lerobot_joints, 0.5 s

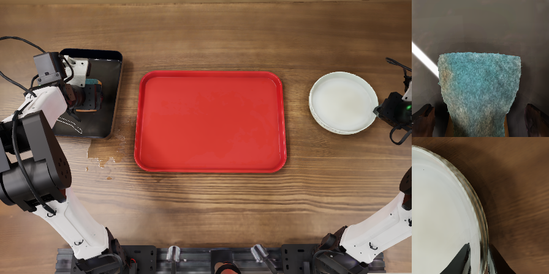R joints -36 114 74 -36 -23 -6, 372 -434 48, 40 19 -90, -38 -86 -35, 14. L joints 17 117 70 -18 8 19, 439 360 25, 45 -2 -89, -4 -100 0, 71. Camera 24 26 907, 31 0 -95, -1 -100 -1
{"right_j1.pos": -35.7, "right_j2.pos": 113.9, "right_j3.pos": 73.8, "right_j4.pos": -35.9, "right_j5.pos": -22.6, "right_j6.pos": -5.6, "right_grip.pos": 15, "left_j1.pos": 17.1, "left_j2.pos": 116.7, "left_j3.pos": 69.7, "left_j4.pos": -18.0, "left_j5.pos": 8.5, "left_j6.pos": 18.7, "left_grip.pos": 75}

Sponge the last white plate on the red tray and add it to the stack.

{"right_j1.pos": -37.0, "right_j2.pos": 111.0, "right_j3.pos": 75.2, "right_j4.pos": -40.8, "right_j5.pos": -22.9, "right_j6.pos": -7.1, "right_grip.pos": 22, "left_j1.pos": 17.2, "left_j2.pos": 113.4, "left_j3.pos": 72.5, "left_j4.pos": -24.1, "left_j5.pos": 8.5, "left_j6.pos": 18.8, "left_grip.pos": 76}
